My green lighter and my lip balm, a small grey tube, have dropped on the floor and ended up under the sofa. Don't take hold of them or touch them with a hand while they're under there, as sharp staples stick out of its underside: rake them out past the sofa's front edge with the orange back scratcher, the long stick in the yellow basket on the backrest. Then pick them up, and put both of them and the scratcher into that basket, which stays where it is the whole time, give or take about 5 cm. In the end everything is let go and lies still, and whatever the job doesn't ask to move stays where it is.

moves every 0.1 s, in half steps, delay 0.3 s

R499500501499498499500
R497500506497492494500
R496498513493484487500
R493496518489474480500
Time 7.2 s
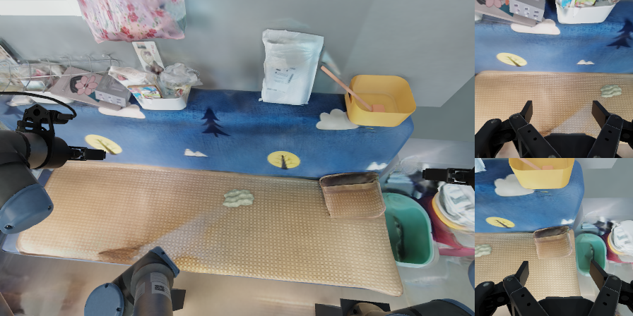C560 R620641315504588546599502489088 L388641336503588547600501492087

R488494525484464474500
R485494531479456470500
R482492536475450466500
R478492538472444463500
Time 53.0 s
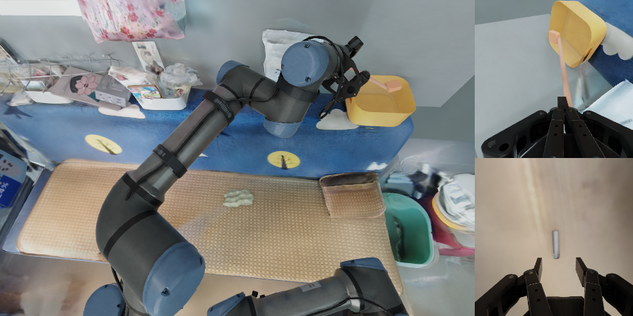C560 R501853232500600500474500404052 L569613391557552564442580487001

L460486496496496501500
L417474491493490504500
L369462485490484507500
L329460470487480510500
L299460452486476511500
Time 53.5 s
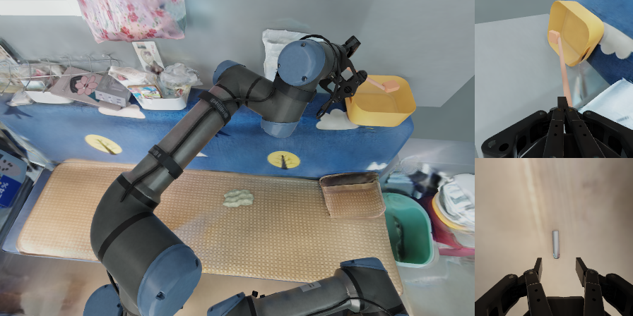C560 R501853232500600500474500404052 L565612390556553564441580485001

L278470430483474511500
L263484409481472512500
L258502386480470511500
L264522366479468512500
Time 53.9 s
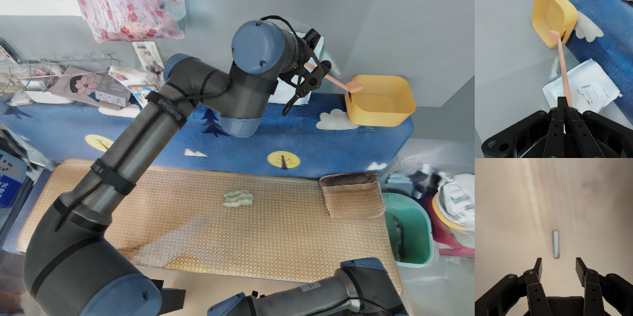C560 R501853232500600500474500404052 L529604382542563566440573469001

L275540353480468511500
L294558346480470511500
L316572346481472510500
L345580353481474510500
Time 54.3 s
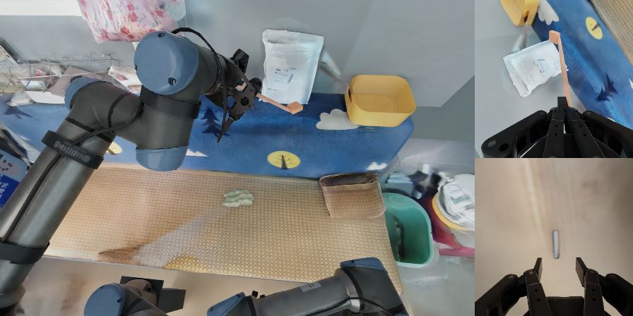C560 R501853232500600500474500404052 L491606362526573564442565450001

L374582369483478508500
L402574389486482505500
L430560418490486504500
L459538451494490503500
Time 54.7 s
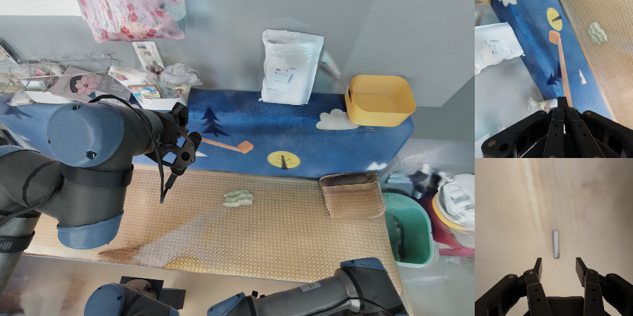C560 R501853232500600500474500404052 L458619334511581558448554434001

L482518478
L496504496
hold
hold
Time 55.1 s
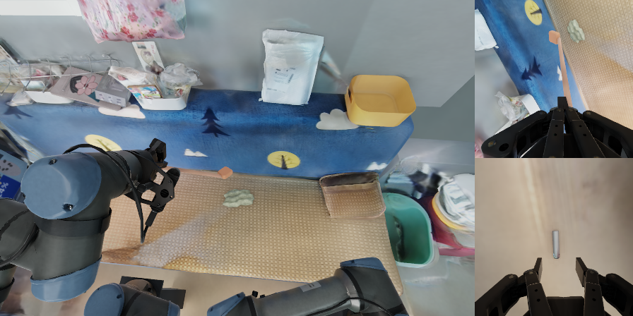C560 R501853232500600500474500404052 L446629320504584553453549426001

hold
L490506507497496500500
L464518523494486503500
L426536544489470505500
L383554560484454510500
L343572565479440512500
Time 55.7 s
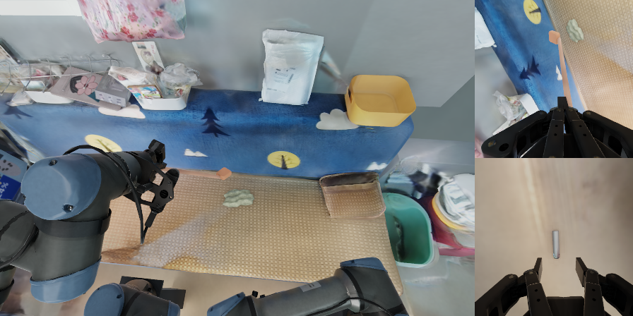C560 R501853232500600500474500404052 L445629321503585553454548425001

L306582558474428514500
L276590541470418515500
L252592513467412515500
L242594479464410515500
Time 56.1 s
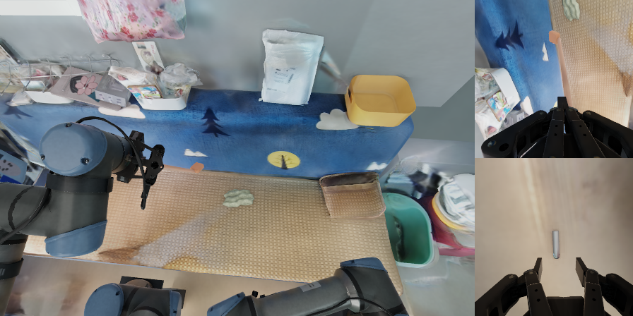C560 R501853232500600500474500404052 L422639331483590541477537410001

L241590444463408513500
L249586409462410512500
L268580379460412511500
L294572357462418509500
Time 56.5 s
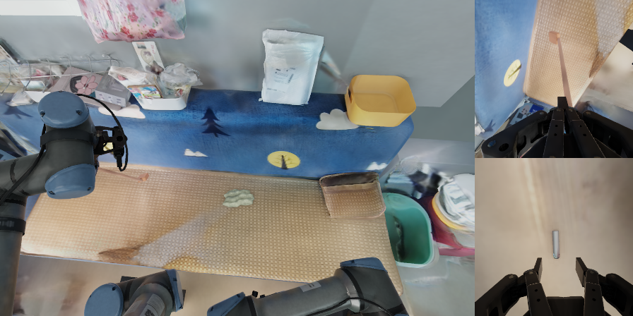C560 R501853232500600500474500404052 L371658331460591500534515407001

L325564347465426506500
L355554346467434504500
L388544355470444501500
L418534377475454499500
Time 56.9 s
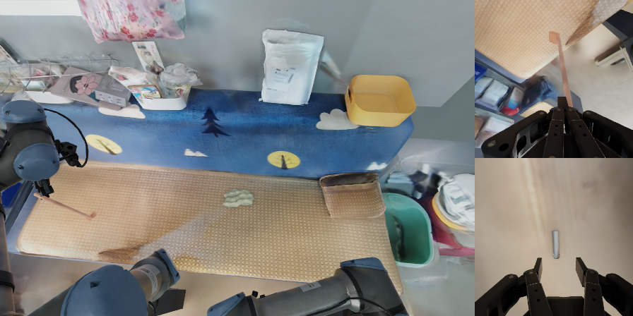C560 R501853232500600500474500404052 L336670310464585462573500431001

L445524403482468498500
L467516440489480500500
L488508473496492501500
L497504494
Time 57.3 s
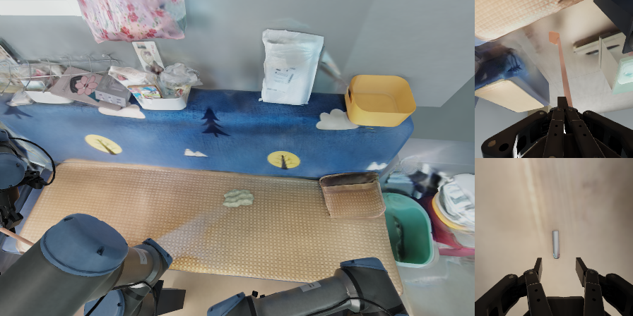C560 R501853232500600500474500404052 L316677285481576437592491461001

hold
hold
hold
L494508497500498497500
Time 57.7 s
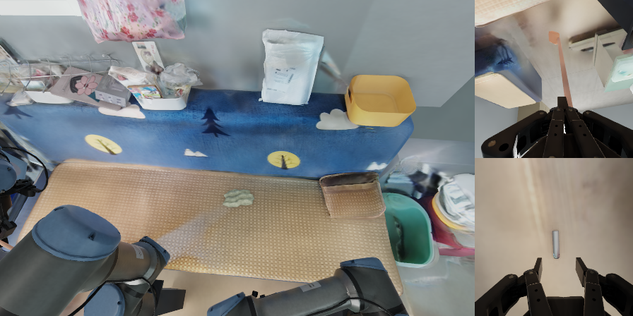C560 R501853232500600500474500404052 L313679280484573434594490467001

L483534488502490493500
L467574477503478486500
L453616462506466480500
L446652444508456476500
L446682424510448471500
L458710407513440468500
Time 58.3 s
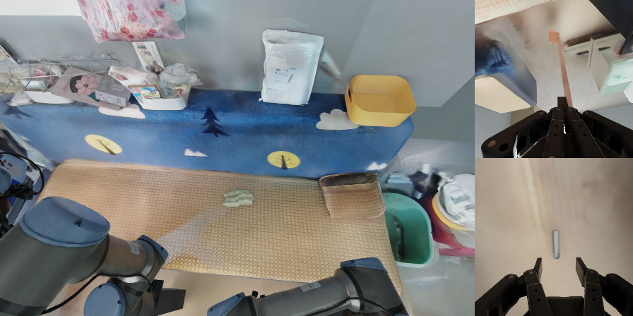C560 R501853232500600500474500404052 L309687277494575434596485475001

L475730393518434466500
L498742385519428468500
L525746385522424465500
L550742394523422467500
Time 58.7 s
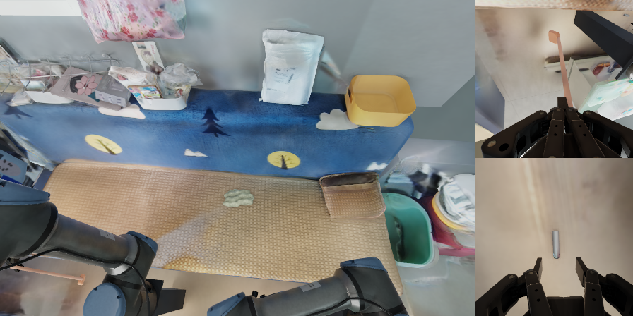C560 R501853232500600500474500404052 L300721263529577444595468505001

L573732408526422469500
L586714428525424474500
L597692451525428476500
L597666474522434479500
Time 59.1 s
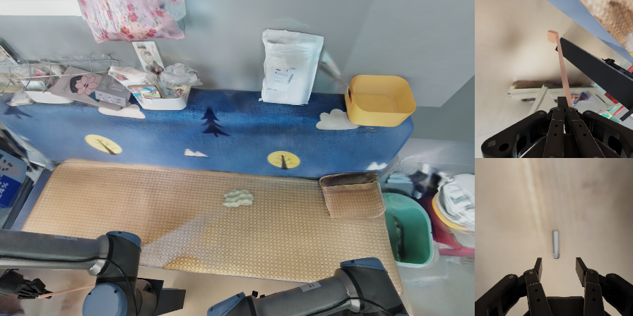C560 R501853232500600500474500404052 L305765243565573478574447541001

L591638491520440483500
L576608504517450486500
L556578510513462490500
L534546509509478495500
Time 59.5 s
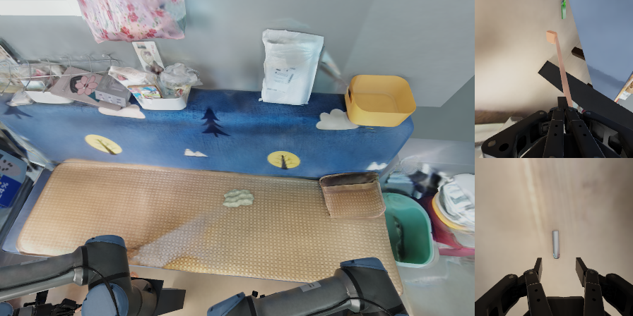C560 R501853232500600500474500404052 L322799234575563520542431558001

L515518505503490497500
L507504502
hold
hold
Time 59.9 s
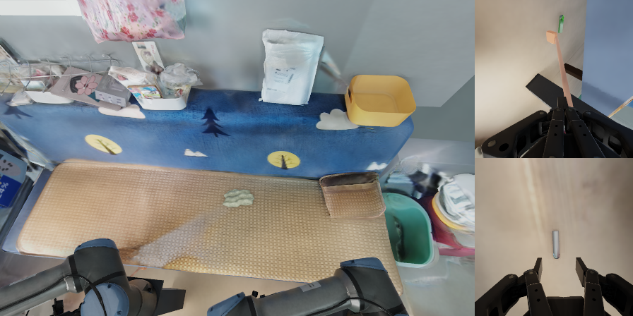C560 R501853232500600500474500404052 L331812235572557541526424560001

hold
L503514509507502496500
L506546530521502491500
L513586557541502482500
L527612583554500478500
L539618593558498477500
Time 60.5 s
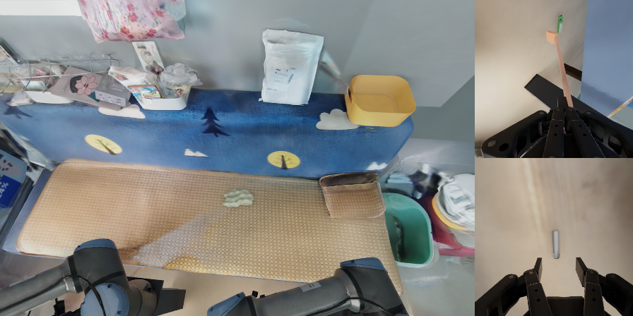C560 R501853232500600500474500404052 L332814236573554543524422558001

L544602586550496480500
L534570562534496487500
L518532530516498493500
L505508509
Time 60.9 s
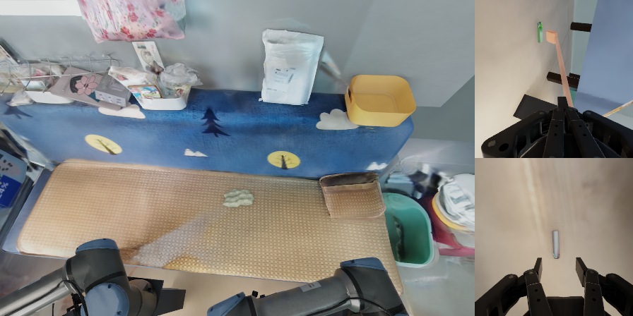C560 R501853232500600500474500404052 L338836252578525558511404526001

hold
hold
hold
L504508507497502500500
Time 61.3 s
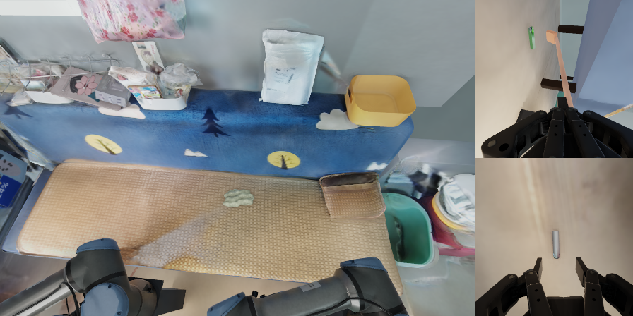C560 R501853232500600500474500404052 L340840256578518560508402520001

L510518513494502503500
L508518511
L510514516487500504500
L509512521481500507500
L508508520481500507500
L494492494484500507500
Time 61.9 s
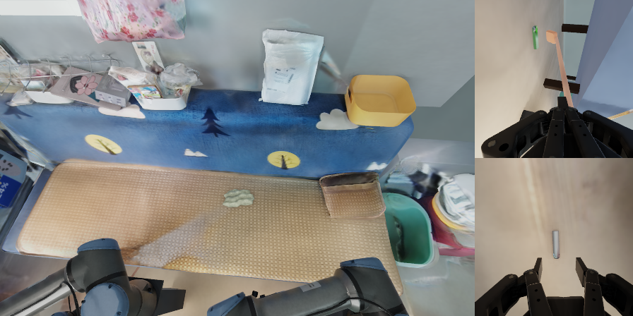C560 R501853232500600500474500404052 L341843258578522559509403523001

L488476476481498507500
L484462460479498509500
L481458452479498509500
L480456447479500509500
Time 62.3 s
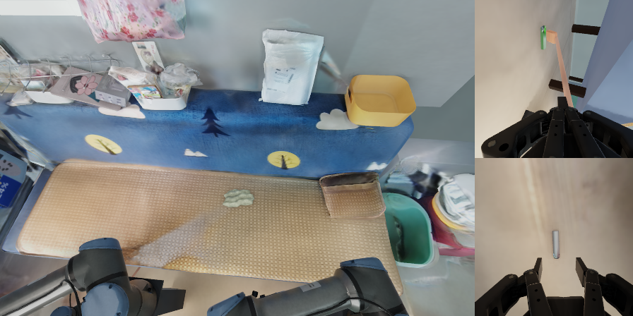C560 R501853232500600500474500404052 L342843259577530556513407533001

L478456449479500509500
L480458450480500508500
L480460450480498508500
L483462453480498508500
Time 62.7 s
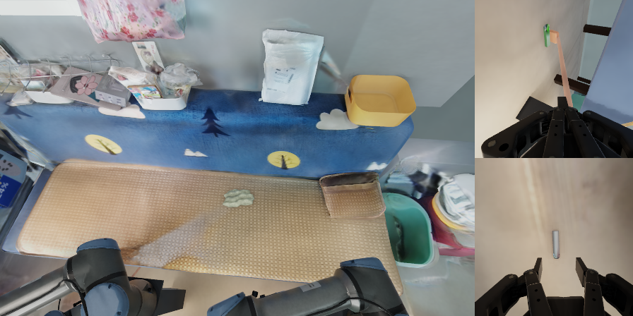C560 R501853232500600500474500404052 L339835251575542551518413545001

L481462454479498509500
L483464456480500508500
L483464456480500508500
L484464457480500508500
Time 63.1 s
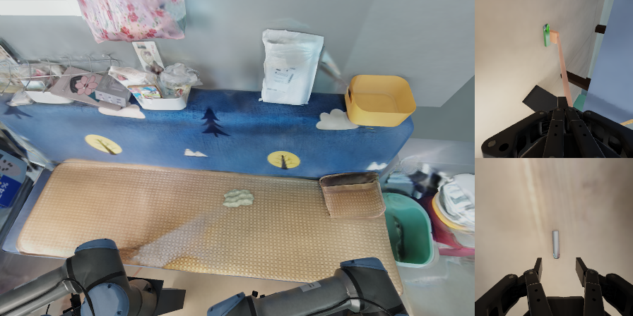C560 R501853232500600500474500404052 L336828243572552546522420556001

L484466457479498509500
L484466460479498509500
L484466460479498509500
L484468463480500508500
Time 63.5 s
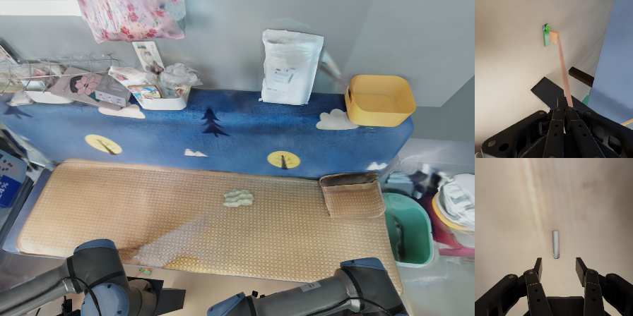C560 R501853232500600500474500404052 L334822235569561539526429566001

L485470464480500508500
L488474470481500507500
L491476473483500508500
L491482479486500505500
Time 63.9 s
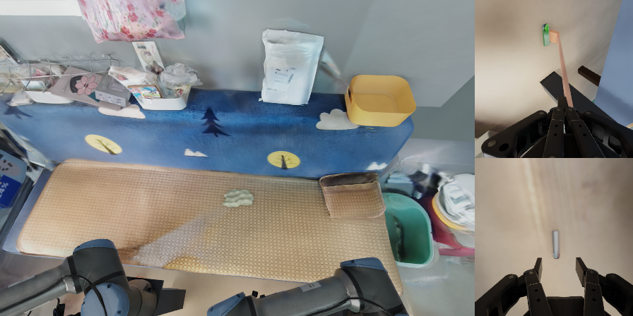C560 R501853232500600500474500404052 L331816227565570530529441575001

L490484481489500505500
L493490487491498503500
L495492491
L497488500
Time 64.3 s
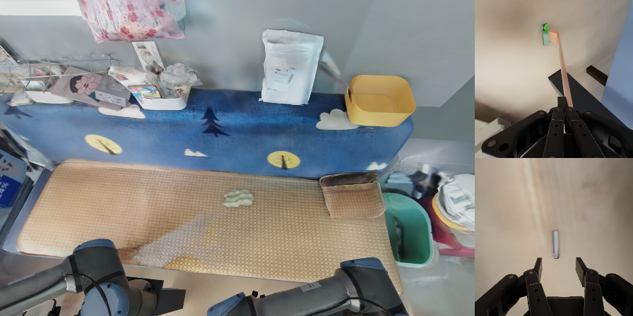C560 R501853232500600500474500404052 L329812224563574523531448580001

L499480504
L500462511
L500450511
L500444511
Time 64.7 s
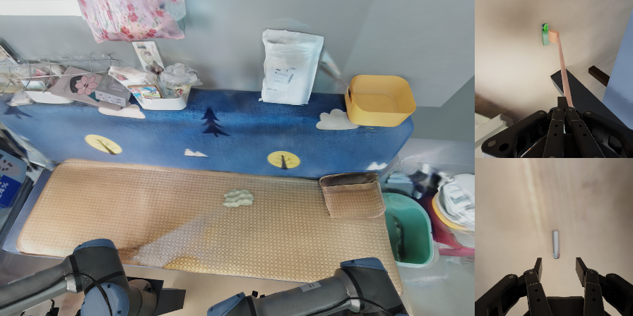C560 R501853232500600500474500404052 L329810223562575522531451582001

L500446508
L497466506
L497484503
hold
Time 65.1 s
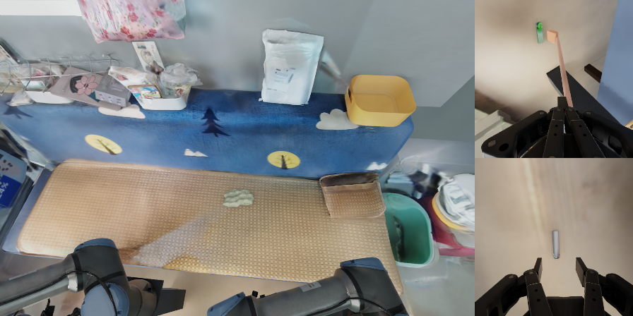C560 R501853232500600500474500404052 L329801225562575522531451582001

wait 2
L497490497497504503500
L494480494497508506500
L489448488494518508500
L485426487493524510500
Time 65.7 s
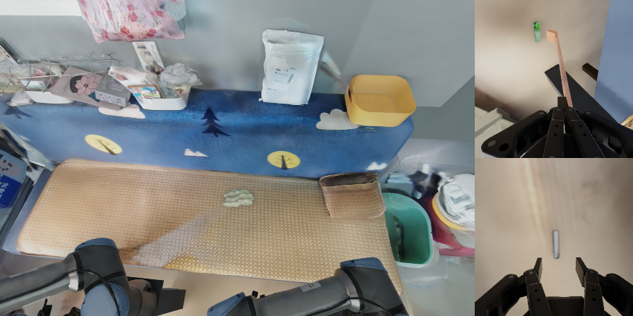C560 R501853232500600500474500404052 L329799225562576521531451582001

L485396490490534513500
L486384494488538514500
L491372503487542515500
L494372508488540514500
